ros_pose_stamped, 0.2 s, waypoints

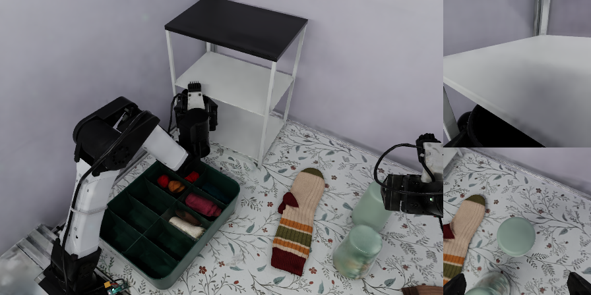R 479 -103 212, 58 33 -75, 49 -87 0, 95. L 524 476 138, 76 64 -1, 64 -76 -1, 77. Camera -49 -8 755, 56 38 -73, 56 -83 0
right_pose: {position: {x: 0.4786, y: -0.1034, z: 0.2120}, orientation: {x: -0.904, y: -0.235, z: -0.345, w: 0.092}}
right_gripper: {position: 0.0947}
left_pose: {position: {x: 0.5245, y: 0.4759, z: 0.1375}, orientation: {x: -0.669, y: -0.242, z: -0.659, w: 0.243}}
left_gripper: {position: 0.0767}

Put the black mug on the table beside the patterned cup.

right_pose: {position: {x: 0.4787, y: -0.1038, z: 0.2119}, orientation: {x: -0.904, y: -0.235, z: -0.345, w: 0.091}}
right_gripper: {position: 0.0950}
left_pose: {position: {x: 0.5259, y: 0.4724, z: 0.1425}, orientation: {x: -0.673, y: -0.225, z: -0.665, w: 0.232}}
left_gripper: {position: 0.0356}
